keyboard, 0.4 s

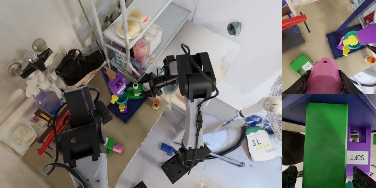R -2 833 379, -87 49 -12, 15 2 -99, 65. L -152 577 180, -16 85 50, 85 -14 51, 32. Camera 987, 0 92 39, 100 0 0

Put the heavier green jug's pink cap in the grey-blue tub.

R> d20 r10 s5 q2 l1 L> d31 r24 w40 i4 e10 j2 x32
